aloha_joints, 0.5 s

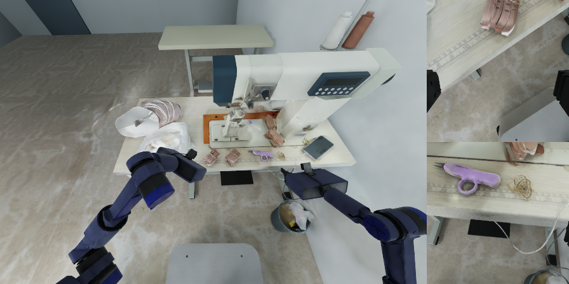R joints -74 76 97 -144 18 75 2, 538 -320 112, 76 11 -64, 14 -99 -1, 81. L joints 22 103 -42 -102 -8 106 -23, 547 79 137, 40 -25 -88, -53 -85 0, 67. Camera 297 1 653, 57 0 -82, 0 -100 0
[0.384, 1.789, -0.737, -1.772, -0.144, 1.845, -0.397, 0.82, -1.292, 1.318, 1.686, -2.517, 0.319, 1.317, 0.031, 0.99]

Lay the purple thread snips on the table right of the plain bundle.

done
